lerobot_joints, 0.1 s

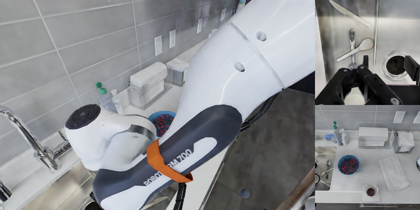R joints 48 35 4 -100 -4 136 33, 415 521 52, 1 -1 -100, -35 94 -1, 60. Camera 156 507 584, 67 -39 -63, -53 -85 -4
{"j1.pos": 48.2, "j2.pos": 35.0, "j3.pos": 3.7, "j4.pos": -100.2, "j5.pos": -4.3, "j6.pos": 136.2, "j7.pos": 32.9, "grip.pos": 68}

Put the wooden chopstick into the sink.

{"j1.pos": 47.3, "j2.pos": 34.8, "j3.pos": 4.6, "j4.pos": -100.2, "j5.pos": -4.0, "j6.pos": 135.7, "j7.pos": 32.6, "grip.pos": 68}
